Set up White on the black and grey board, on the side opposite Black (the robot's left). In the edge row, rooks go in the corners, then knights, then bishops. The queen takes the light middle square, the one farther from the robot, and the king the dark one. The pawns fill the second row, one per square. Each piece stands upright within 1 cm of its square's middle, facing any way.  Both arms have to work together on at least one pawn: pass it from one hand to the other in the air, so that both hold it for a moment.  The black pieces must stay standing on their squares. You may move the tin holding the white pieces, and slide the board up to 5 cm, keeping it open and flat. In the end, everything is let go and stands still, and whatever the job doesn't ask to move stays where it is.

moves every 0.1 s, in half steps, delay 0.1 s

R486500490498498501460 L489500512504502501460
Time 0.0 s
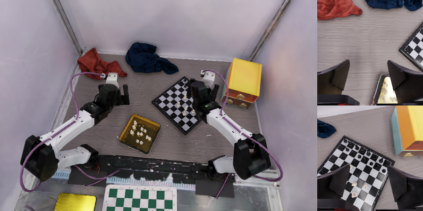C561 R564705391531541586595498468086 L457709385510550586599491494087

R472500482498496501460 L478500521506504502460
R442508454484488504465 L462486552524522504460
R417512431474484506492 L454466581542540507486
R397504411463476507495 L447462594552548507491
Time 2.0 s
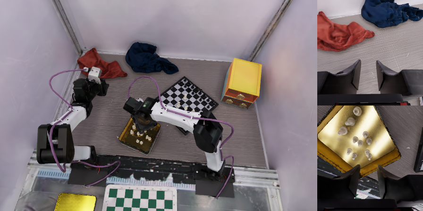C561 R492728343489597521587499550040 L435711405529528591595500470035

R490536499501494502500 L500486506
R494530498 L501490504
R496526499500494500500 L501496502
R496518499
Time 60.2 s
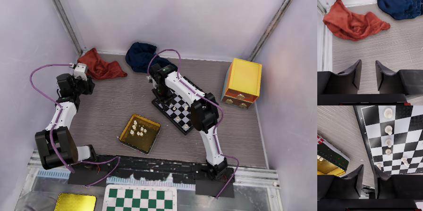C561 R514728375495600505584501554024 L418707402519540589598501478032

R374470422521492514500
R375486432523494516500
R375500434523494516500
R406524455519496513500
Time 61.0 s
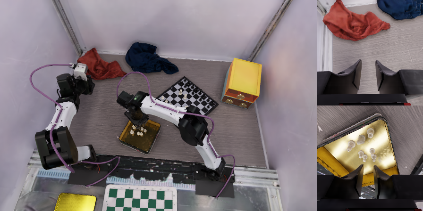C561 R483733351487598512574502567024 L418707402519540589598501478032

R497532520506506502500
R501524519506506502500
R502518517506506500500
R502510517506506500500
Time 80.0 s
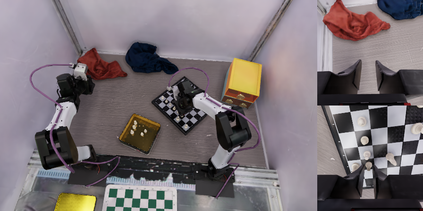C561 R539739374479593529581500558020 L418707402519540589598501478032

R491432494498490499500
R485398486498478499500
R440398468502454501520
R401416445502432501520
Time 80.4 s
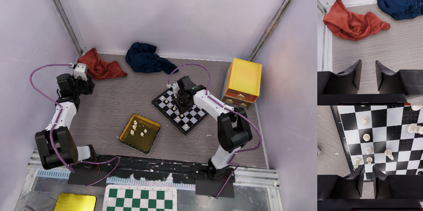C561 R538730374478593528579500562022 L418707402519540589598501478032

R371456423498414499515
R366484418497406497500
R375500426497404497500
R377512431495404497500
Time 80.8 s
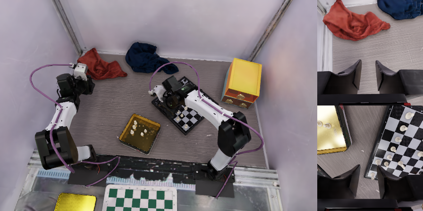C561 R518720363467592519547499588040 L418707402519540589598501478032

R373516432495404497500
R369516431497404497500
R367526432498414499500
R368540435500424500500
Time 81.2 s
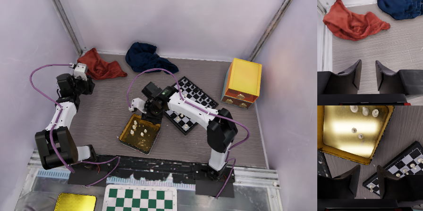C561 R497721353463593501501499600040 L418707402519540589598501478032

R401564452498448499500
R432582468498470499500
R464580488498486499500
R480576499
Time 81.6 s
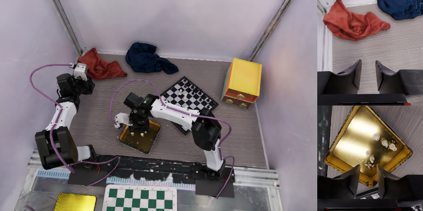C561 R483728344464593491473499596040 L418707402519540589598501478032

R490570499
R496568501
R496558501496500499500
R496554501
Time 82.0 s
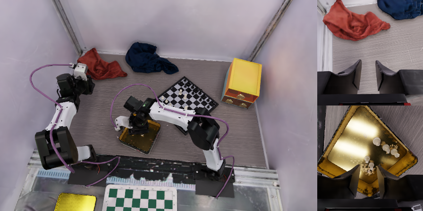C561 R482734344464593491472498596040 L418707402519540589598501478032

R496552499
R499554496495500497500
R501548496495500495500
R501540496495500495500
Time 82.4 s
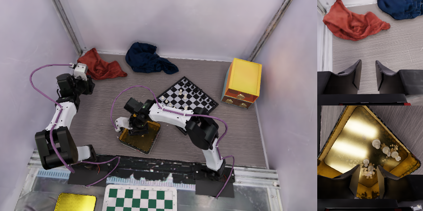C561 R481737344463593491472498596040 L418707402519540589598501478032

R501534496495500497500
R503530497495500497500
R503530497
R502530494495500497500
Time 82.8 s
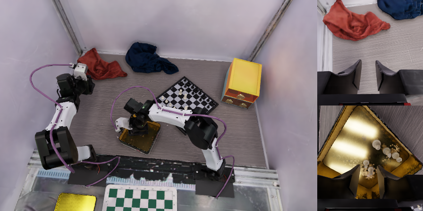C561 R481738344464593491472498596040 L418707402519540589598501478032

R502528494495500497500
R503520495
R501508498
hold
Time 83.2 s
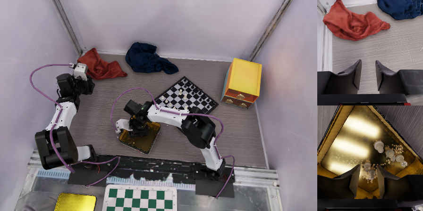C561 R482742344466593489472501596040 L418707402519540589598501478032

hold
hold
hold
R500498500500500500460
R500498500500500500460
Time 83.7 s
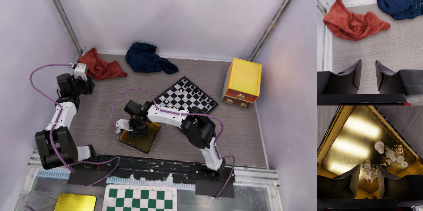C561 R482742343465593489472501596033 L418707402519540589598501478032

R500498500500500500474
R499498502502500501494
R500498500502500501494
R499498502502500501494
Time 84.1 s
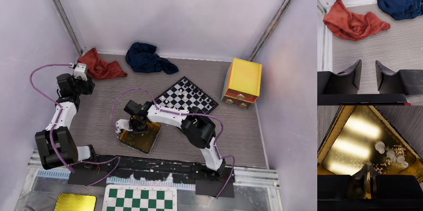C561 R482742343465593489472501596007 L418707402519540589598501478032

R502482501
R502464501
R510428501501510498494
R518390501499518496494
R550372521502538501494
R585370541505556503494
R629400554507574504494
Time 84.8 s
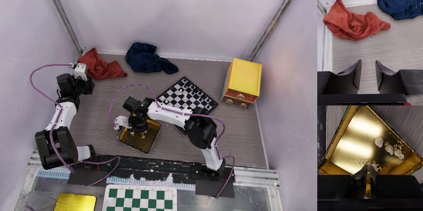C561 R483733344465593489479503598007 L418707402519540589598501478032

R655438563504586499494
R664476559501590496494
R656490559501590496494
R651492562505586497494
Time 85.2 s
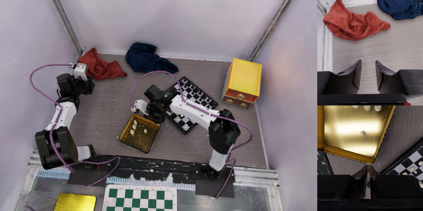C561 R506724353464593504518503598007 L418707402519540589598501478032

R648484565508584500494
R645488569512576501494
R643496568512568501494
R612524554512548501494
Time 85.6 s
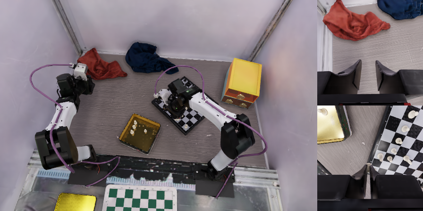C561 R529725362469593517555503583007 L418707402519540589598501478032

R582548542511532499494
R541552523509516498494
R516544517509508498494
R506532518511504499494
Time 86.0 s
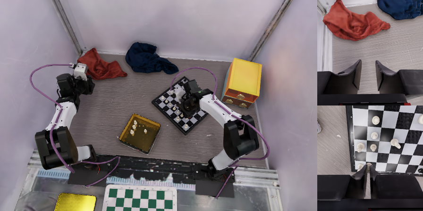C561 R543732366473594522569503572007 L418707402519540589598501478032

R504532516509504498494
R505528512505502497494
R506522510
R506516510
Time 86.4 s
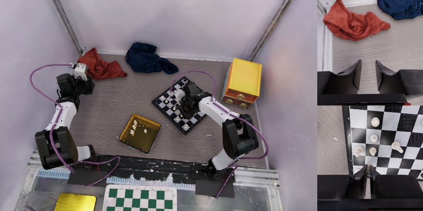C561 R542736367472593524569502572007 L418707402519540589598501478032

R507516506
R507514504
R509516504
R507512504
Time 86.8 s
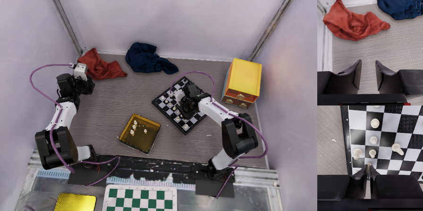C561 R542738367472593525569502572007 L418707402519540589598501478032

R507510504
R509506504
R509506504
R510506503
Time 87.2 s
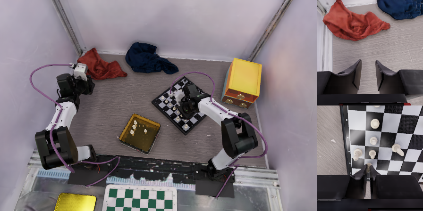C561 R542738367472593525569502572007 L418707402519540589598501478032

R508506502
R508504502
R505502503
R503500503
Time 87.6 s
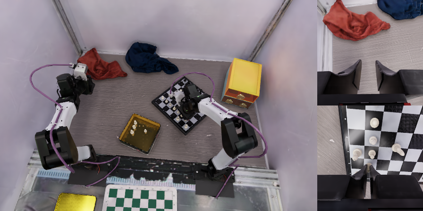C561 R543739367473593525569501572007 L418707402519540589598501478032

hold
hold
hold
hold
